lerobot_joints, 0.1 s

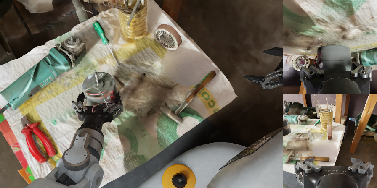R joints -120 76 72 136 20 -31 -38, 294 -328 143, 78 22 -58, 26 -96 -2, 102. L joints 2 -35 80 -107 110 11 20, 503 39 77, 68 -60 -41, 65 76 -3, 92. Camera 61 227 962, 37 -27 -89, -60 -80 0
{"right_j1.pos": -120.4, "right_j2.pos": 75.7, "right_j3.pos": 71.8, "right_j4.pos": 135.6, "right_j5.pos": 20.2, "right_j6.pos": -31.2, "right_j7.pos": -37.6, "right_grip.pos": 100, "left_j1.pos": 1.6, "left_j2.pos": -35.4, "left_j3.pos": 80.5, "left_j4.pos": -107.4, "left_j5.pos": 110.2, "left_j6.pos": 11.4, "left_j7.pos": 19.9, "left_grip.pos": 90}

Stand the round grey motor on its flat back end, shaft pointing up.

{"right_j1.pos": -120.4, "right_j2.pos": 75.7, "right_j3.pos": 71.8, "right_j4.pos": 135.6, "right_j5.pos": 20.2, "right_j6.pos": -31.2, "right_j7.pos": -37.6, "right_grip.pos": 100, "left_j1.pos": 3.7, "left_j2.pos": -37.1, "left_j3.pos": 81.5, "left_j4.pos": -104.1, "left_j5.pos": 114.5, "left_j6.pos": 15.8, "left_j7.pos": 18.9, "left_grip.pos": 50}
